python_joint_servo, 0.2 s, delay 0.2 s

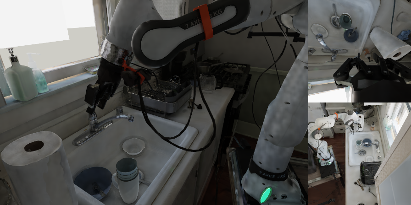R joints -21 -9 34 -120 10 138 15, 599 165 306, 41 13 -90, 7 98 17, 50. Camera 292 621 582, 22 -87 -44, -97 -25 0
arm.servo_j([-0.359, -0.164, 0.594, -2.103, 0.178, 2.411, 0.268])
arm.gripper.move(0.050)

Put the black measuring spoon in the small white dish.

arm.servo_j([-0.389, -0.270, 0.518, -2.245, 0.280, 2.392, 0.309])
